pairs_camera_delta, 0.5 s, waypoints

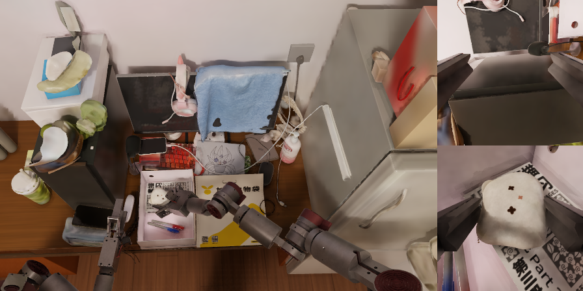R -222 206 1342, -61 3 79, 52 -74 43, 65. L -306 188 1110, 7 -84 54, -9 53 84, 82. Camera 1322, 1 -49 -87

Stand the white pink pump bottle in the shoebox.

R: position x=+0 y=+0 z=+0 grip=+14 | L: position x=+0 y=+0 z=+0 rotation rx=-0.1 ry=+0.0 rz=+0.0 grip=+1
